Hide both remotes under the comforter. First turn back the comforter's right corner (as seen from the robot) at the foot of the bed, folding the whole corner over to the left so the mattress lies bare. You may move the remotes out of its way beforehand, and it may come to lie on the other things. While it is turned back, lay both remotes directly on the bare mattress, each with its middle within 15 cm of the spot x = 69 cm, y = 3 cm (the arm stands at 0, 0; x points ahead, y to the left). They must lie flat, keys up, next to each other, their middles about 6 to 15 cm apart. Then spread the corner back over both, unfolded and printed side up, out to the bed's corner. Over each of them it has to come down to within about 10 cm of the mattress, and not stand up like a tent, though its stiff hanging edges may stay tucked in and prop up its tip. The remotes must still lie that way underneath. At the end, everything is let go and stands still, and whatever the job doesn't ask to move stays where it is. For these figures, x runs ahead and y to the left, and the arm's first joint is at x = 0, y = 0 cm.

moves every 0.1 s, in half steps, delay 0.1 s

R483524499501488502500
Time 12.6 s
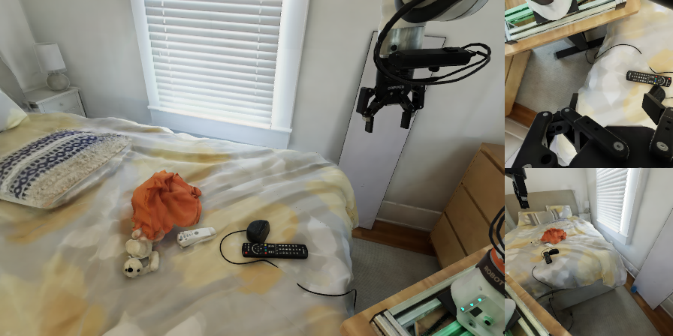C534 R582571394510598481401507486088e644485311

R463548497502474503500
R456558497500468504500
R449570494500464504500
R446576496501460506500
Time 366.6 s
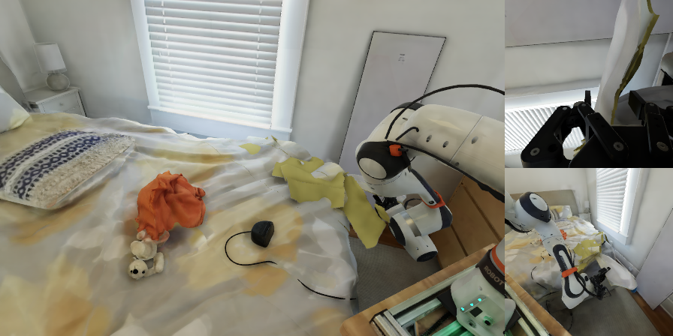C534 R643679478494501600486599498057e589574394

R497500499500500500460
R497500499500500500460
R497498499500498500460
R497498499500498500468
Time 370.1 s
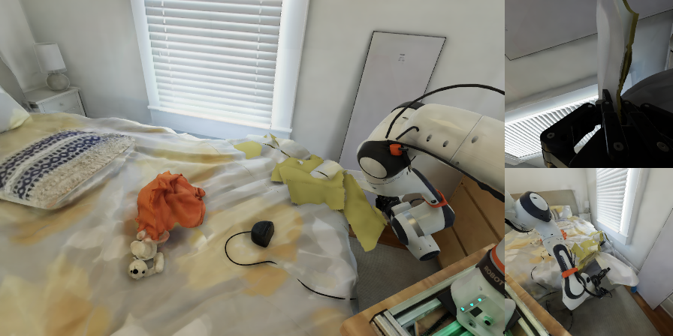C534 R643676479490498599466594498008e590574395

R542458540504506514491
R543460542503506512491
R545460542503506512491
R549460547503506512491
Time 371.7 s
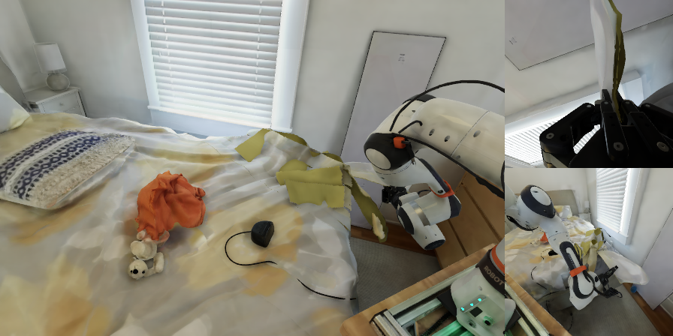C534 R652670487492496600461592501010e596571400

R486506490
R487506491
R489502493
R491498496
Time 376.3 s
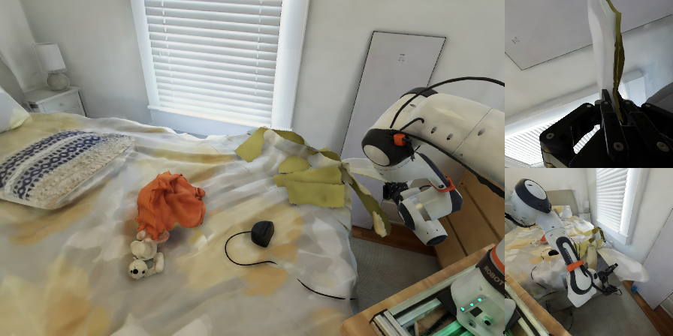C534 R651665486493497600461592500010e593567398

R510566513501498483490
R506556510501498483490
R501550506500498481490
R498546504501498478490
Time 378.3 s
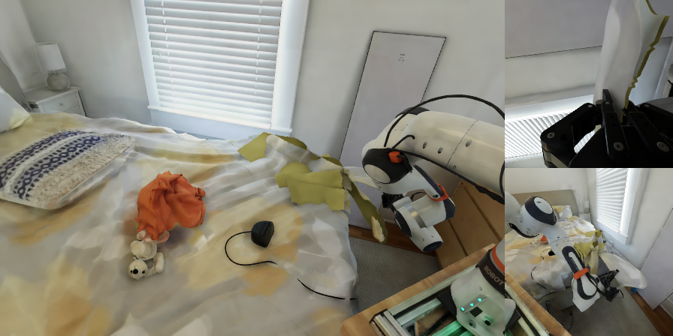C534 R654680489492501600482598498008e595580398

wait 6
R501498497
R501496497
hold
hold
R502496499
R502496499
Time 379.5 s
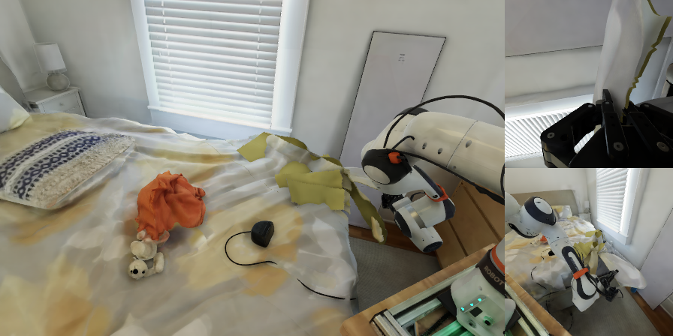C534 R653680489492501600482598497008e595580398

hold
hold
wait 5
R501500494498500501536
R503500489494500501536
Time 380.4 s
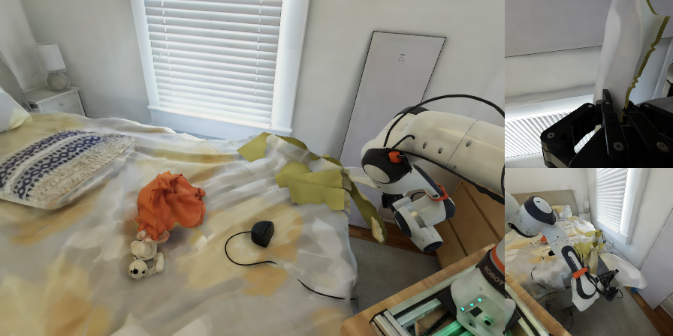C534 R653679488493501600482598497009e595579398

R503500475489502502534
R503498463484504505524
R504494453483506506514
R504492446479506508500
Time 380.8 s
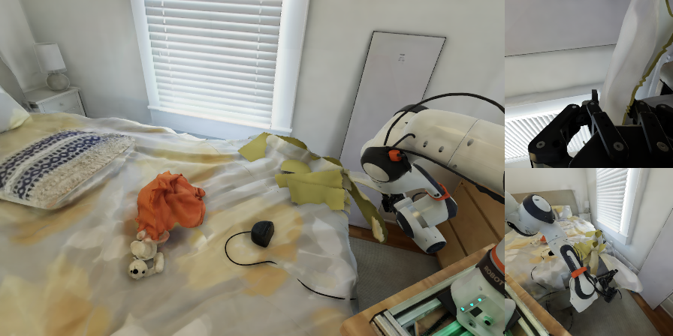C534 R653680485493506600484598493042e593577397

R504490443480508510500e459458476
R507488444479508511500e457460473
R506470449483508511500
R507450458486508508500
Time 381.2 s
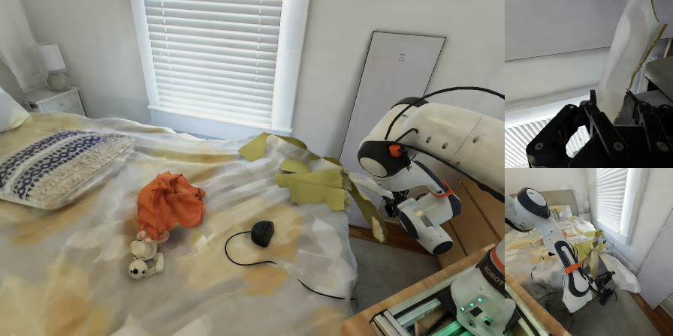C534 R653680476495516599482597483044e588571394

R507424474490510506500
R505408485494512506500e457420461
R491382501499510506509e455404450
R475364509501506506509
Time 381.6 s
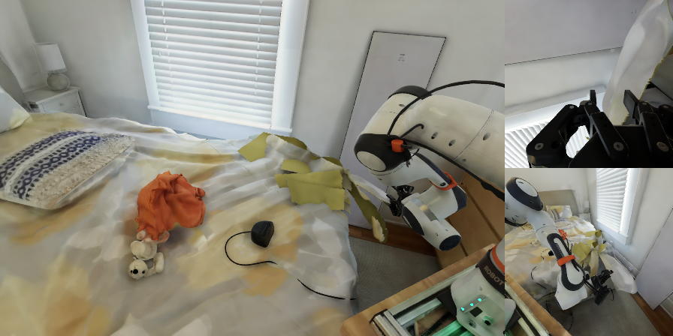C534 R653672472498521598481596479045e582563389

R462352514504504507515
R456346516504504507508
R454344517504506507515e475368422
R455344519505506508508e482370415
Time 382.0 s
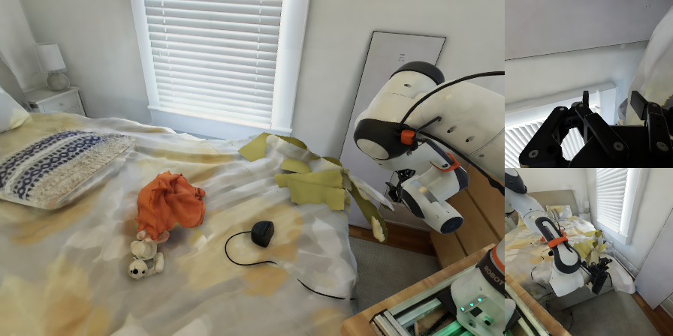C534 R647653474499520598482596480063e576549380

R468384513504504507506
R481428507503502508500
R497464507503502508500
R506480510503502505500
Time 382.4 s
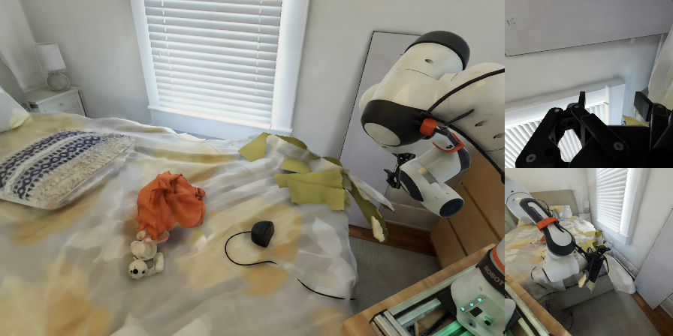C534 R641639474500519598481596481070e573536370

R508482516503502505500
R504482521503502505500
R503482520503502505500
R499488517503502505500
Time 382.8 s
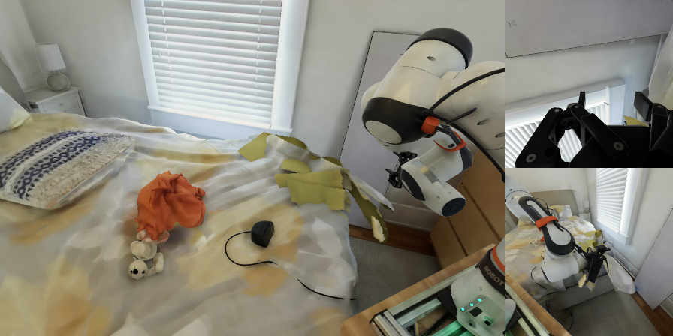C534 R642637474500519598481596481070e574535370

R499494513
R500500507
R502502503
hold
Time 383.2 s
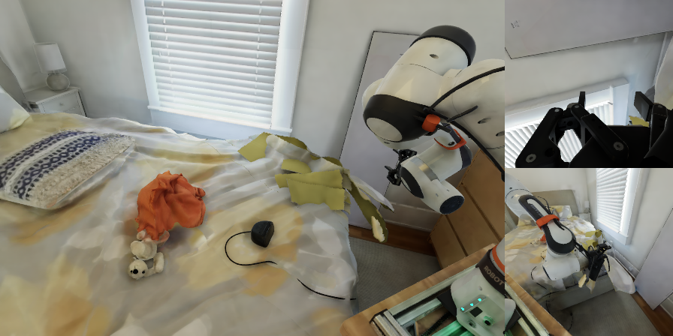C534 R642636476500518598479596483070e574534371

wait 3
Re500502500
R503498501503502501500e500502500
R507492503504504502500e500500500
R513486506508510505500e501500502
R522478510511514507500e501498502
R529468513515520509500e503496501
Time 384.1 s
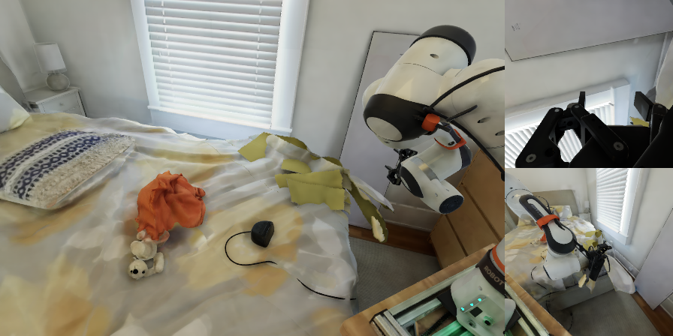C534 R643635476502517599477596484070e575534371

R536462513519524512500e504496502
R541458512521528515500e504494502
R546454509525532517500e507492503
R551452506526534519500e507492503
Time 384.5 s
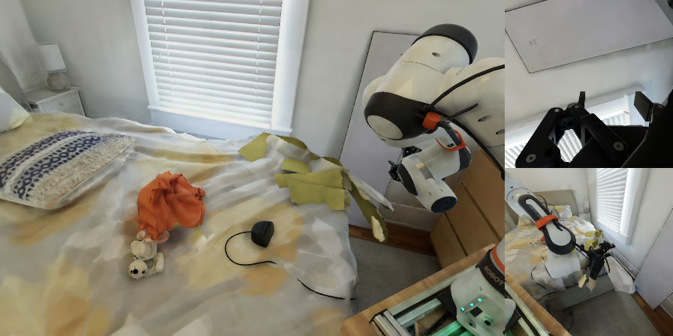C534 R648631478512510599470595494070e575533371

R556452503528536522500e508490505
R558454499529538524500e509490506
R562456494530542526500e509490506
R564458489532544529500e510488505
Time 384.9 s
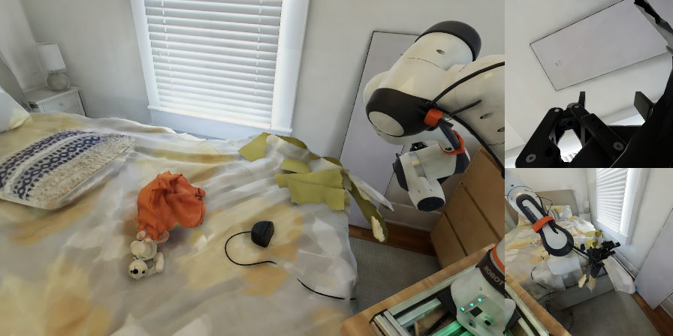C534 R656624479528499596460591513070e576532372

R564462481535546533500e511488507
R564466474536548534500e511488507
R564474467537548536500e511486507
R561480462539550539500e513486509
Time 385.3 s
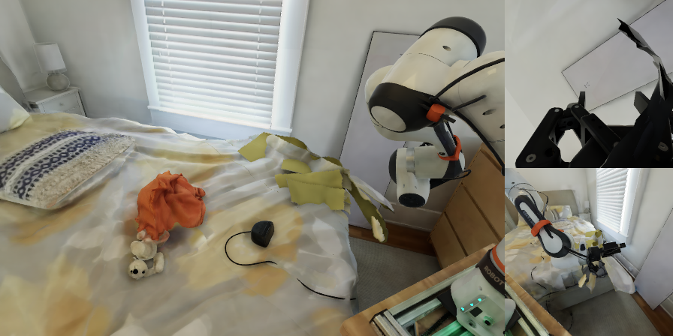C534 R665619477551491586452579537070e577530373

R559490454540552541500e514486508
R553498448541552543500e515486509
R544508446543554546500e515486509
R537518442544554548500e515486509
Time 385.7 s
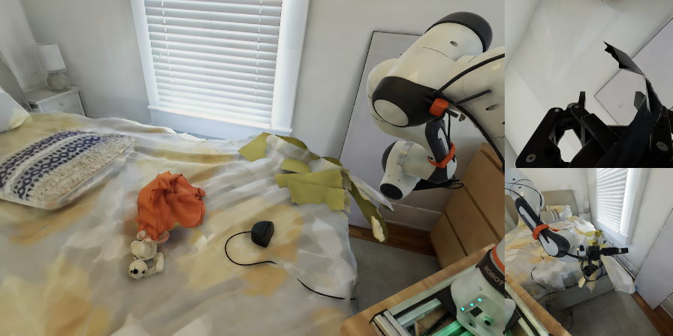C534 R674617471573489567450559564070e579528373

R527528441545554550500e515486509
R517538440545554550500e515486509
R507546439546556551500e517486508
R496554441547556553500e518486510
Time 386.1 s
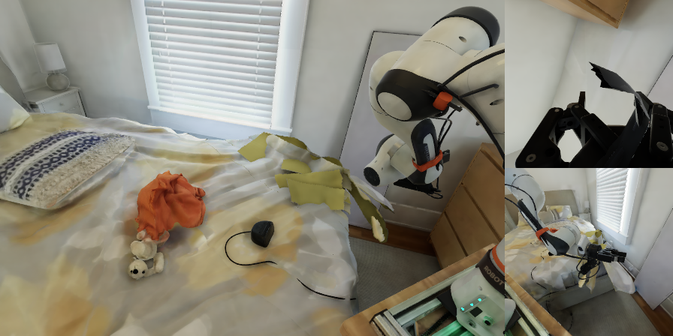C534 R678621463590499543459530586070e581526374

R482560445548556555500e518484510
R471566450548556555500e517484508
R459568457548556555500e517486508
R447570465548558555500e517486508
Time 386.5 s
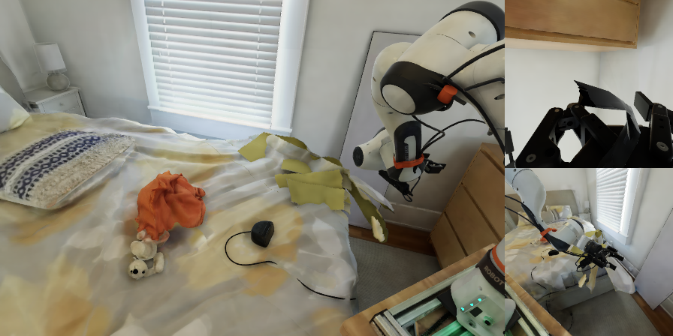C534 R675629458596519520480498598070e583524375

R435570472548558555500e517486508
R425570481548558555500e517486508
R415568489548558555500e517486508
R409562498547558556500e516486507
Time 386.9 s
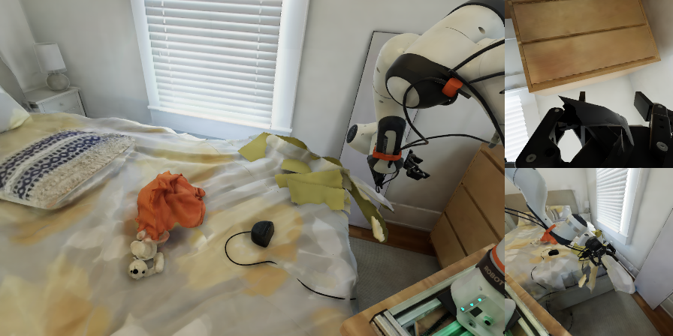C534 R666638457589545503512472595070e586521376

R404558506547558556500e516488507
R400550513544556555500e515488505
R397544520543556553500e515488505
R395536525542556552500e513490506
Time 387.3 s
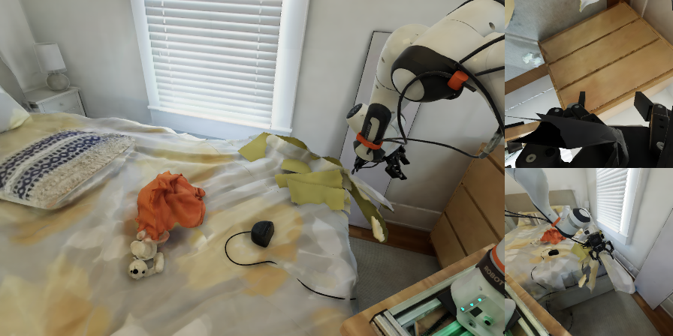C534 R652644462571570496545458579070e589519377

R394528531539556551500e512492504
R395522535537556552500e512492504
R398516540535554552500e512494504
R402510543534554550500e510494505
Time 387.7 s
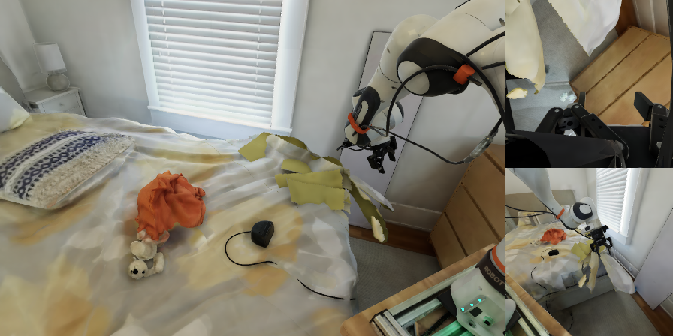C534 R638644471549587500574459554070e591517377

R406506542530552547500e510494505
R408502541529550546500e509496504
R412500541526548545500e507496503
R416496539525546543500e507498503
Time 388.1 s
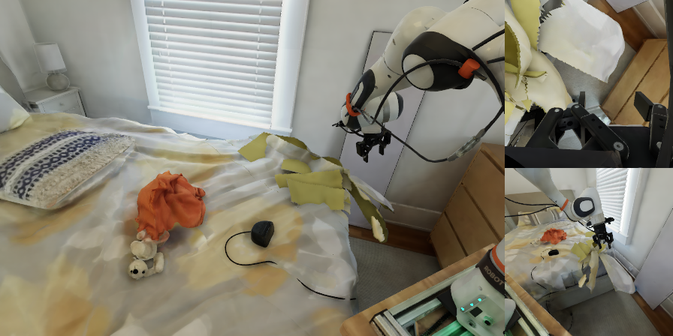C534 R627640482528596509592471527070e593515378

R422494537522544543500e504498502
R426494532518542540500e504498502
R431496529517538539500e504500502
R436496526513534536500e502500503
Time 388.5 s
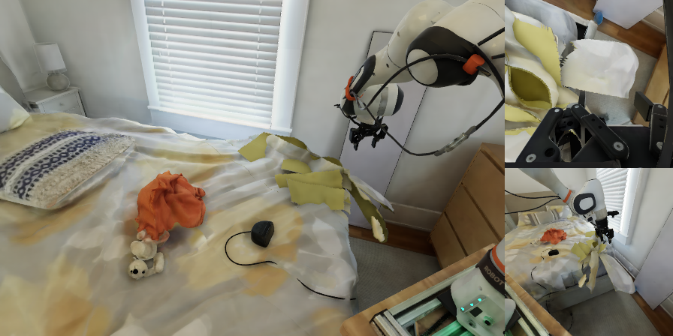C534 R620634492512597521599487505070e595514378

R440500521511532533500e501502502
R444502516509530530500e499502503
R446506512508526528500e498504501
R449510506506522525500e497504502
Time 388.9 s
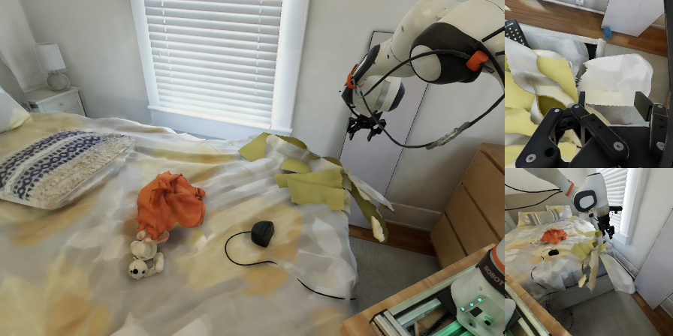C534 R616628499502596530600501490070e597512378

R452516499502518522500e496506500
R456520494500514519500e494506501
R459526488498512515500e494508501
R462530484496508512500e491508501
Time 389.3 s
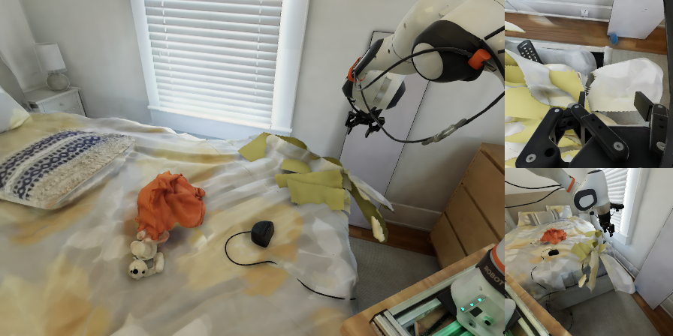C534 R614625503497594534598510483070e597512378

R464534480494506509500
R463536478494504509500
R465536477493504507500
R465538477493504507500
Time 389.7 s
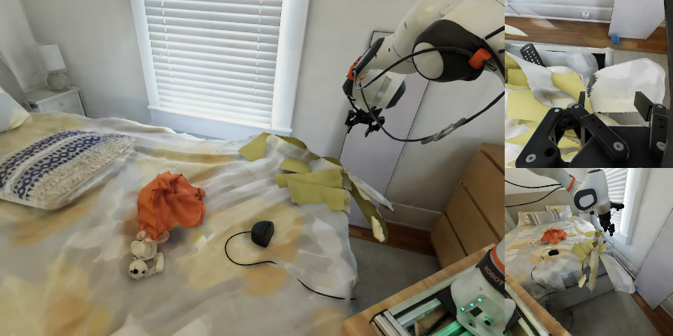C534 R613625503496594535598511482070e597512378

R471534480494504506500
R485528483495502503500
R497520488
R503510493
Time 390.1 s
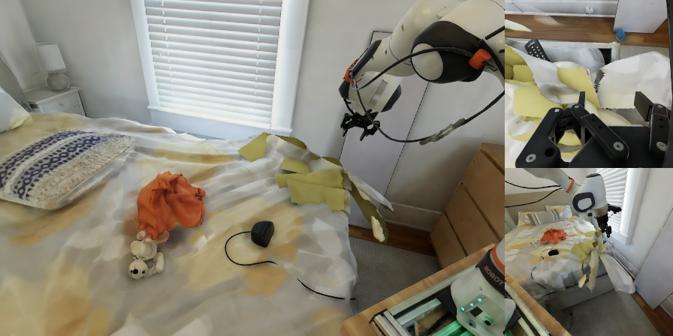C534 R609628501493594533597514480070e597512378

R503502498
hold
hold
R503496501
hold
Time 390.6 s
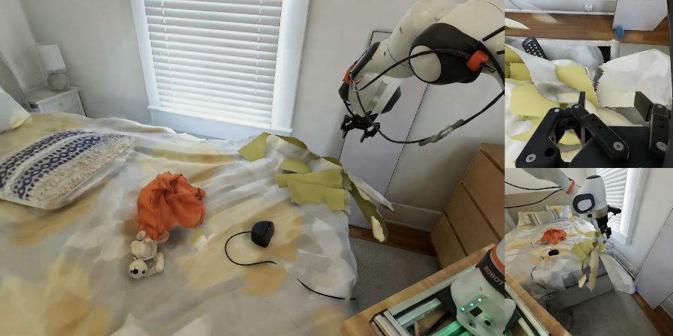C534 R609630500493594532597514480070e596513378

hold
hold
hold
hold
hold
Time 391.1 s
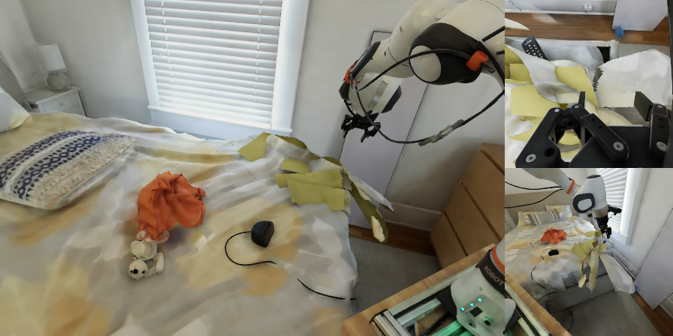C534 R609629500493594533597514480070e596513378

hold
hold
hold
R488508526501492502473
R475514554503486505473
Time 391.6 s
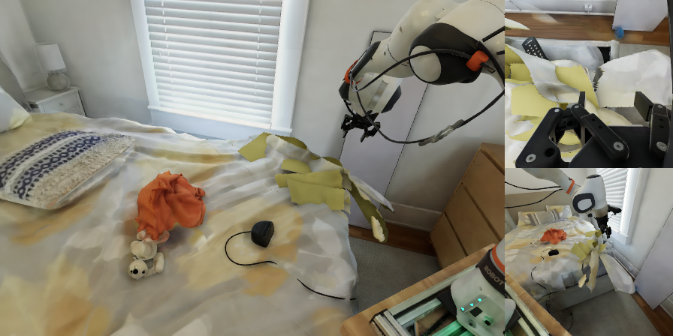C534 R609629500493594533597514480068e596513378

R464520582507478507478
R474520571506482506488e496554547
R474524580506482506471e497562552
R470528585507478507473
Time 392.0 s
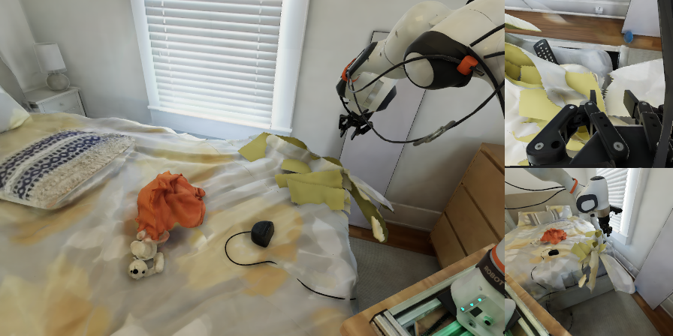C534 R605630507488593534598518488042e597517383

R462530597509476506477
R473528578506480506488
R471538577506480506481
R464546579505478508483
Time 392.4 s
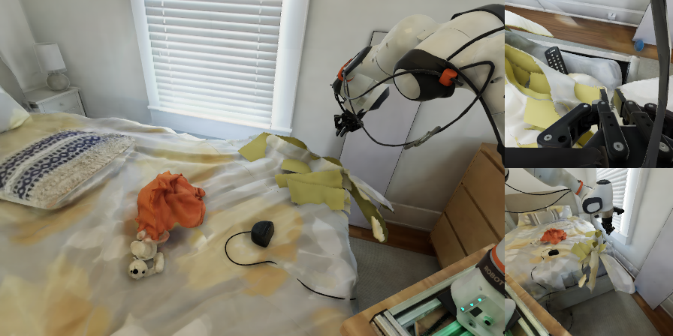C534 R600633517482592535598521497017e597525389

R454552585507474512483
R451564585507472512491
R453574579506472513500
R456576573506472513500
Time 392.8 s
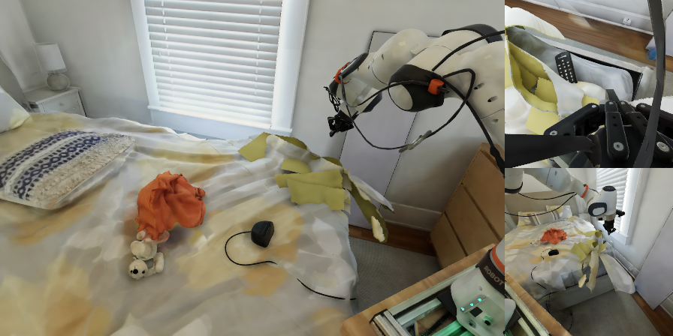C534 R593638526473590534596525509000e600534396

R466562559505480511500
R469556552505482508500
R471548544505484508500
R471542540504486510500
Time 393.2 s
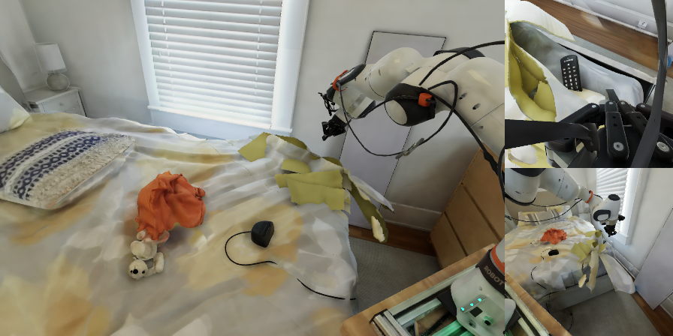C534 R588647533466589532594529519000e605545402

R476540534503488508500
R484536531503490508500
R487532529504490507500
R490528525504492507500
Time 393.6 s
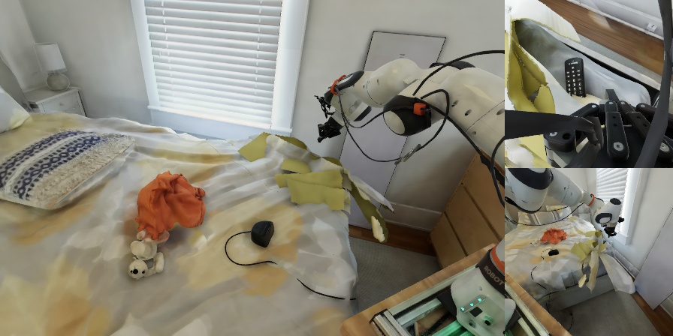C534 R584651536462588530592531525000e607552405

R490526522501492506500
R491524520501492506500
R491524520501494506500
R496522517501496506500
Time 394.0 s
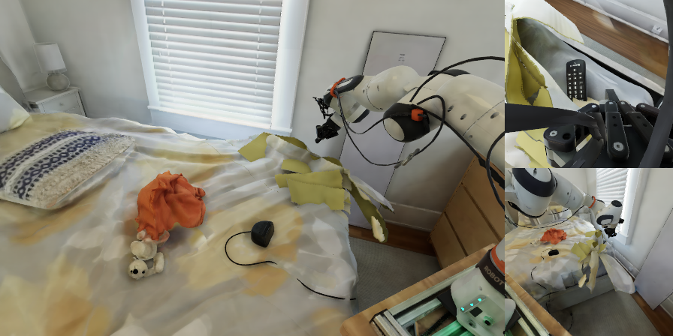C534 R583653538460587530590532528000e609557407

R500518512
R504514510
R503512508
R503510508
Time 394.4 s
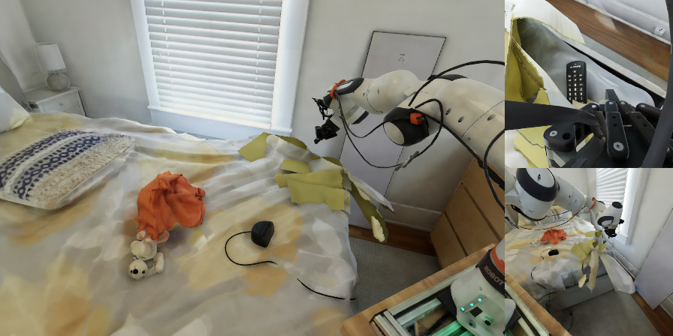C534 R582654539459586530590532529000e611560407

R503510505
R505510504
R504508502
R501504502
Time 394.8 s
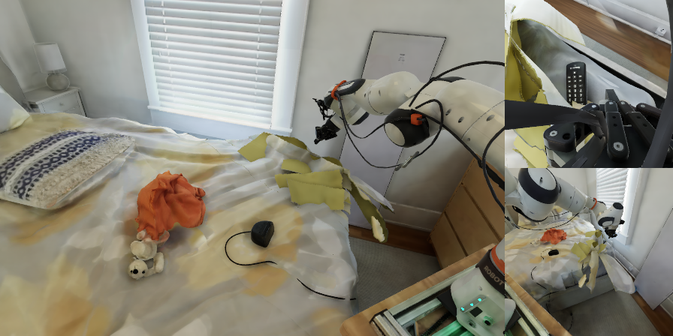C534 R582655539458586530589534529000e612561408

hold
hold
hold
hold
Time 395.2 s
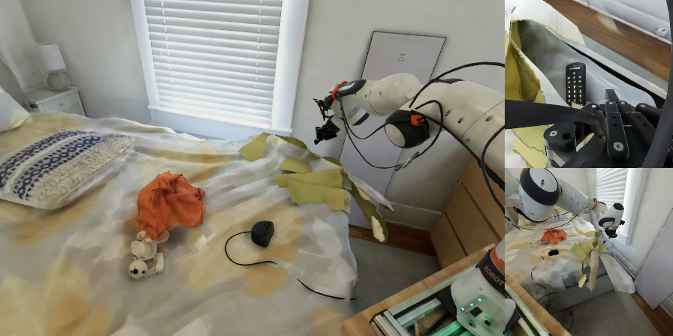C534 R582656540457585530589535529000e613562408

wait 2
R487526499504498500500
R473552498507498500500
R467564500508498502500
R461576506513500501500
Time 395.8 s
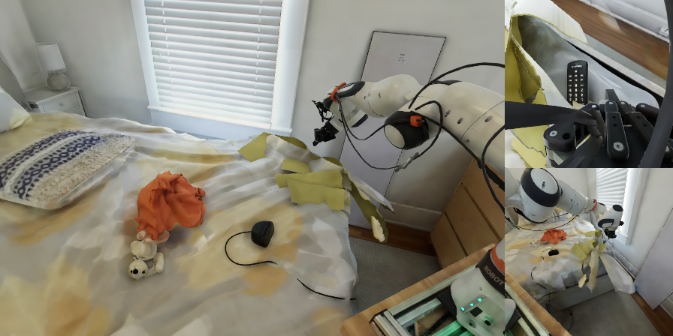C534 R580659539456585529588535531000e612564408

R458582512515500502500
R465568515514500503500
R467558516512502504500
R472546515509502504500
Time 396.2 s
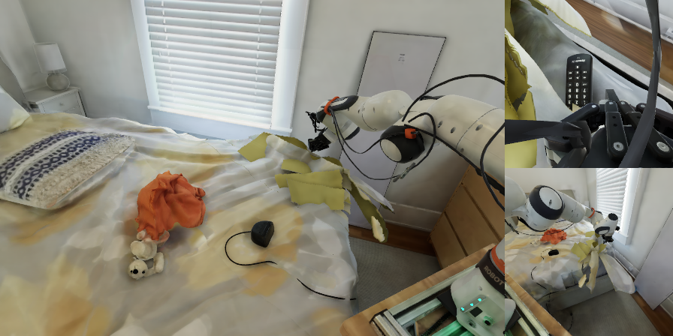C534 R574671537456584531588534534000e612574407

R472538513508504505500
R470532509507506503500
R468524501504506502500
R461520491503506501500
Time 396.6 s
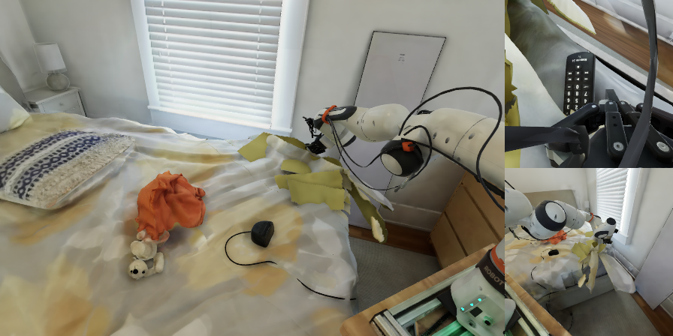C534 R571676538454582533587534536000e614583406

R457516484
R456512483
R460512481
R471512483
